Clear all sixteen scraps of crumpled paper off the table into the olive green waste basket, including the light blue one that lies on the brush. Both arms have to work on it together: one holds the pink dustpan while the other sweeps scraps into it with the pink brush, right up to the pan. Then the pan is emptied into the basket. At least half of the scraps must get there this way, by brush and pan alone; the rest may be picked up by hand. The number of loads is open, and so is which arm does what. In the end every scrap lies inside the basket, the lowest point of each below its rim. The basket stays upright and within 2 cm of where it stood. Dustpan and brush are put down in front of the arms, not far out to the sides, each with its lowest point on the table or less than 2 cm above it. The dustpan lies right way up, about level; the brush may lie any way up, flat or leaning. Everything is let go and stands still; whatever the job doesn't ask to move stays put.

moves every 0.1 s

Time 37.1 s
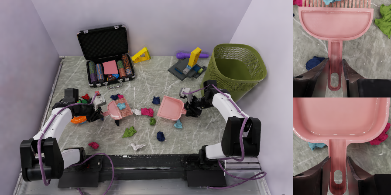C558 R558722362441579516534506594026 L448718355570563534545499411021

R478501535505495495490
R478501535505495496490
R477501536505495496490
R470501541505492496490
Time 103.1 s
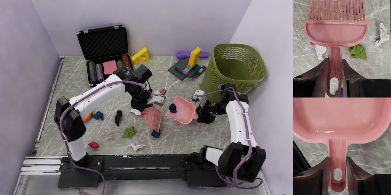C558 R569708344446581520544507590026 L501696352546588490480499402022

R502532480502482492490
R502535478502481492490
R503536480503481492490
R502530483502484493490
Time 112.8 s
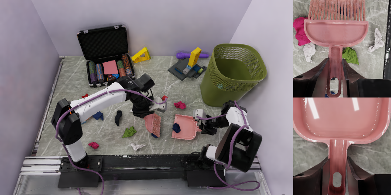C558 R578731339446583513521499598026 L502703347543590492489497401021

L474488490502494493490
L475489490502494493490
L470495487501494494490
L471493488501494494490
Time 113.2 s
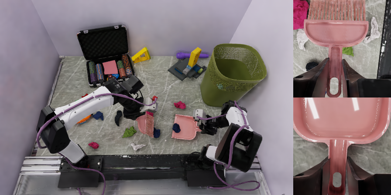C558 R578731339445583512521499598026 L491701343546589497497498400021

L483492492502496494490
L488494494501497494490
L490497494500498495490
L488498493500497496490
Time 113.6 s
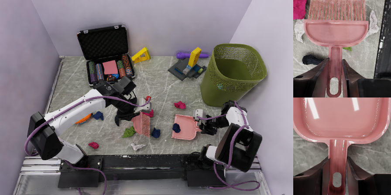C558 R578731339445583512521499598026 L486700342547588499500499400021

L489497493501498496490
L491496493501498496490
L491497494500498496490
L491498494500498496490
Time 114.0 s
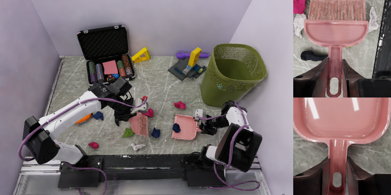C558 R578731339445583512521499598026 L483700341548588501503500400021

L490499494500498496490
L493498493500499497490
L496498494500500497490
L499498495500501497490
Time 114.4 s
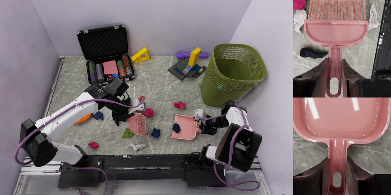C558 R578731339445583512521499598026 L481699341549587503505500400021

L499499495
L499499495
L499499495
L499499496
L500499498
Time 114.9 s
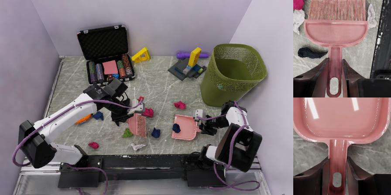C558 R578731339445583512521499598026 L480699340550586502505499400021

hold
hold
hold
hold
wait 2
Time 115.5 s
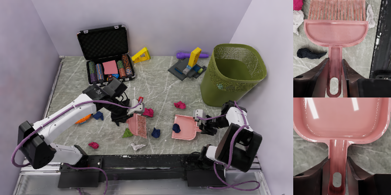C558 R578731338445583512521499598026 L481699339551586501504499400021

L504499506501501498490
L507498510501502495490
L514497522502504490490
L521496532503505486490
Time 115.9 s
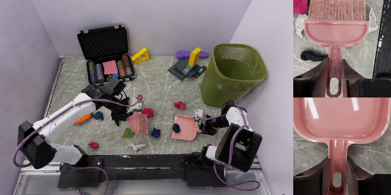C558 R578731338445583512521499598026 L481698341554584502504500400021

L521497529502505487490
L524496534504506486490
L526492538505506483490
L528491544506506482490
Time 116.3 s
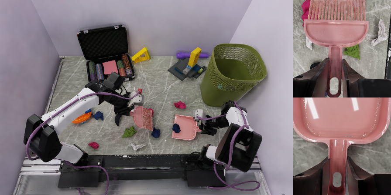C558 R578731338445583512521499598026 L485701349563578500501499400021

L527493550506504481490
L527494551506504481490
L526494548506503482490
L525497549505503483490
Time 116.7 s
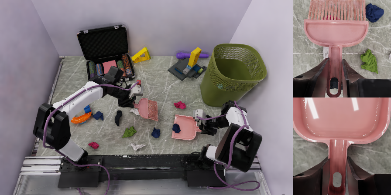C558 R578731338445583512521499598026 L490704364574567501501500400021

L525499548506503483490
L523499546505503483490
L522503547505503483490
L522503547505503483490
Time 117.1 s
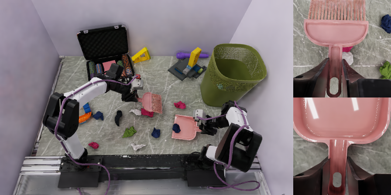C558 R578731338445583512521499598026 L495709376582557501501501400021

L522501545505503484490
L521503544504503484490
R500501500 L521503545503503484490
L519502542502502484490
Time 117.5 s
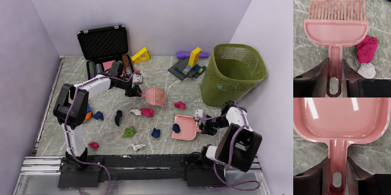C558 R578731338445583512521499598026 L499714388588547501500503400021

R500502499500501500490 L517508540502502485490
R500503499500502501490 L516513537502501485490
R500503499 L514506528502501488490
R501503499 L511510522503501488490
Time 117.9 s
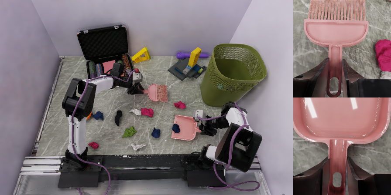C558 R578731338444582513522500597026 L501722396593538502501502400021

R501503500 L509512517504501489490
R501502500 L507519512503501489490
R501502501 L503533505499500492490
L500538497495500496490
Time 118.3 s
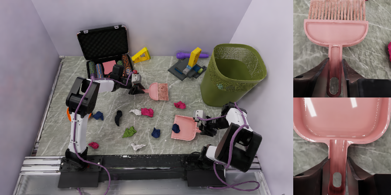C558 R578732338444582513523500597026 L502728399595530503501506400021

L499535495494500498490
L499525495494500500490
L499520494493500500490
L499515494494500500532
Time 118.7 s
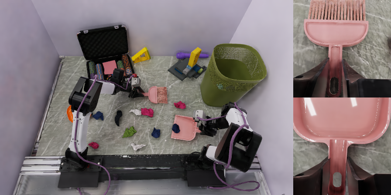C558 R578732338444582513523500597026 L502734399595530502501504400021

L499513495494500500532
L500511495495500500530
L500510496495500500500
L500511496495500500500
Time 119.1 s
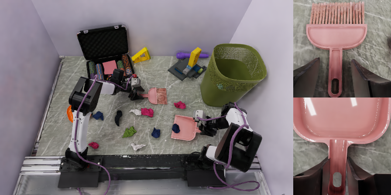C558 R578732338444582513523500597026 L502734398595530502501503400052

L500511496494500501500
L499510496495500501500
L500496497496500501500
L500481498498500502500
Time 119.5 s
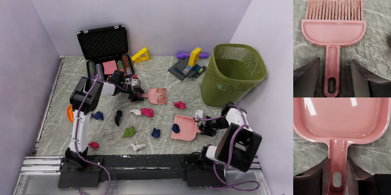C558 R578732338444582513523500597026 L502737397595531501501499400052

L500464499499500503500
L501449501500500503500
L501446504502500503500
L509443501506501503500
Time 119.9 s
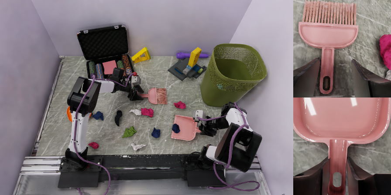C558 R578732338444582513523500597026 L501731395594533499501492400052

L515447493507502503500
L524460480506503504509
L532469473507504504509
L537477467506505504507
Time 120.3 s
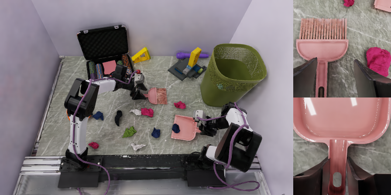C558 R578732338444582513523500597026 L505722392594534496498495400060

L525485475505502504500
L523487479505501503506
L523486480506500503506
L529484474507501502505
